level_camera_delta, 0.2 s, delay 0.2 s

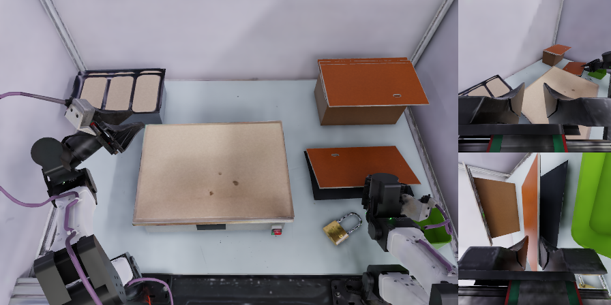R 390 861 445, 46 54 71, -2 80 -60, 26. L -236 625 495, 72 -14 68, 69 0 -73, 42. Camera 937, -1 84 54, 100 2 0

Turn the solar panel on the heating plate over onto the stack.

R500519470477497498501 L500500500500500500499
